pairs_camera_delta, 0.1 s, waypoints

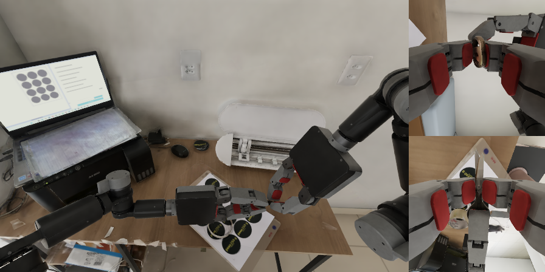R 213 208 600, -33 72 62, 6 67 -74, 12. L 181 201 587, 100 -2 7, 3 -75 -66, 19. Base. Camera 687, 2 -74 -67

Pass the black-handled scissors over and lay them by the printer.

R: position x=-1 y=-1 z=+0 rotation rx=+0.0 ry=+0.3 rz=-0.3 grip=-2 | L: position x=+2 y=+1 z=+1 rotation rx=+0.2 ry=+0.3 rz=+0.1 grip=-10 | base forward=+0 left=+0 turn_left=+0.1
